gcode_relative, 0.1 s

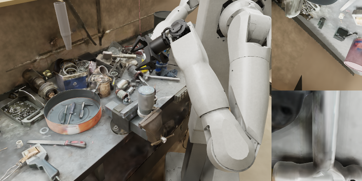R 351 -334 68, 0 0 -100, 9 100 0, 47. L 404 210 431, 79 -3 -61, -30 84 -44, 89. Camera 322 976 833, 9 -80 -59, -99 -11 0

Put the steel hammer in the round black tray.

T1 G91 G1 X0.0 Y0.0 Z0.0 A0.0 B0.0 C0.0 S47.6
